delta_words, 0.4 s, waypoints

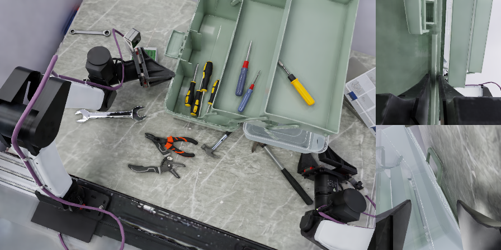R 381 709 89, 26 33 91, -27 93 -26, 60. L -46 654 294, 96 8 28, 8 -100 1, 11. Camera 763, 1 98 21, 100 -1 0

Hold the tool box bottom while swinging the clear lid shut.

R left 1 up 41 away 8 tipaway 6 tipright 1 open 1 L down 9 near 5 tipnear 1 cw 1 tipleft 1 close 11
